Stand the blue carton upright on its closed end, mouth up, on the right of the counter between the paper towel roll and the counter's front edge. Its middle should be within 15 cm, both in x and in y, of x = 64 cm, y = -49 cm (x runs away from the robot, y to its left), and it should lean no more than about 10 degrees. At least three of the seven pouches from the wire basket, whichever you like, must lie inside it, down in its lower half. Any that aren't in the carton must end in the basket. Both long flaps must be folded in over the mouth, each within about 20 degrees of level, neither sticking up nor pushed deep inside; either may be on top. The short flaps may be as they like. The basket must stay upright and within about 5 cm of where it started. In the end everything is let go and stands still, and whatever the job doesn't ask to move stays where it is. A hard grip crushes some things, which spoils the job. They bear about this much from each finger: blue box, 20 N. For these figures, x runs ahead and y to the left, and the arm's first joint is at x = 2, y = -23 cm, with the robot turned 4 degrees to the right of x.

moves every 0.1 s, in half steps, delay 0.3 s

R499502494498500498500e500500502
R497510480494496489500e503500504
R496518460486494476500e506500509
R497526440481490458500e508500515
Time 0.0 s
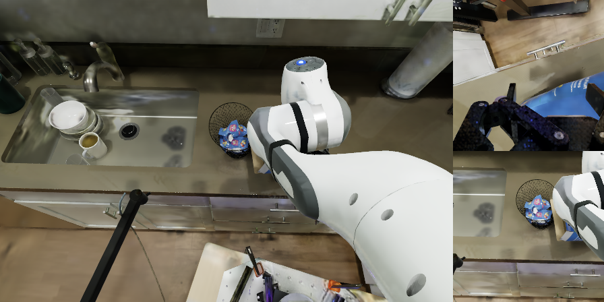C561 R556663323519596480410525535088e549554225

R503524427479486443500e512500522
R511518427483480428500e511500529
R523502440493476416500e507500533
R526484461506470408500e500502536
R525464490521462404500e492504538
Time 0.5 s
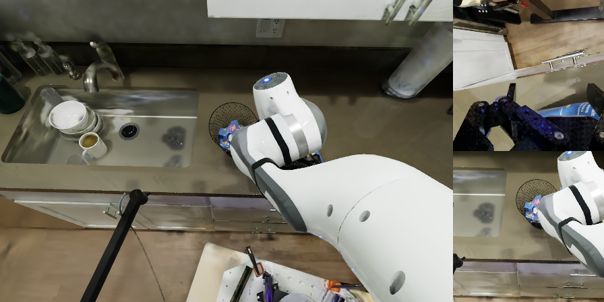C561 R556668313543586473417550524088e549554227

R511446517536456405500e484504537
R492432540549450413500e477506534
R470422555557446424500e474506528
R453420560559444436500e472506525
R442424556557448450500e473506519
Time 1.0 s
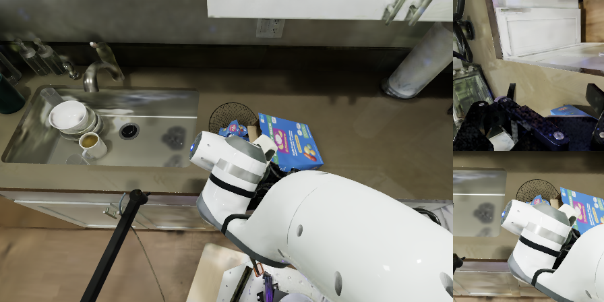C561 R558662310588547498454587516088e548554232

R442436546549456464500e476506514
R457452533537468476500e481504511
R477470520522482486500e489502508
R494480511513492492500
R501486508507498495500
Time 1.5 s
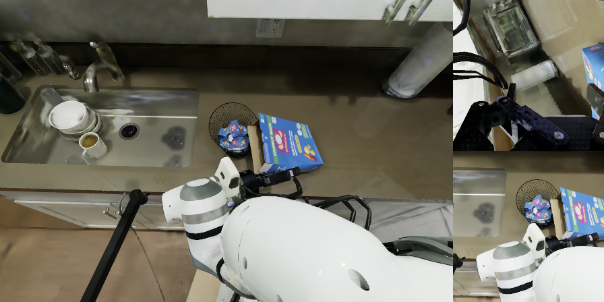C561 R548651319592513538473590534088e543555235

R503488506505500495500
R503488504
R501490504
R500492502
R498494502
